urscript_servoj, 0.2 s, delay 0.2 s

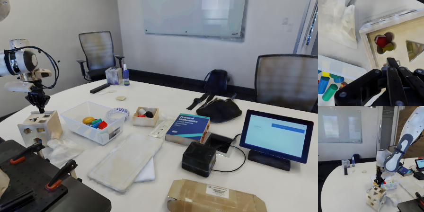R joints 32 28 9 -131 -12 158 32, 382 352 182, -2 -1 -100, -31 95 0, 1. Camera -61 -625 642, 76 47 -45, 52 -86 -3
servoj([0.5609, 0.4807, 0.1531, -2.2911, -0.2048, 2.7537, 0.5507])
rq_move(254)

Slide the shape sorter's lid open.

servoj([0.5929, 0.5714, 0.1099, -2.2612, -0.2369, 2.8299, 0.5797])
